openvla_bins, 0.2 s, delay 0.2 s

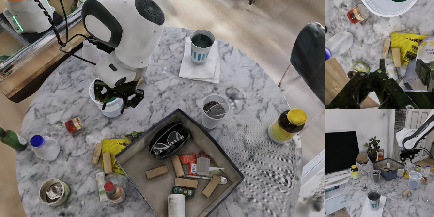R -150 -3 768, -36 58 73, 93 19 31, 51. Camera 897, 0 -45 -89

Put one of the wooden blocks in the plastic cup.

137 140 124 125 148 148 149
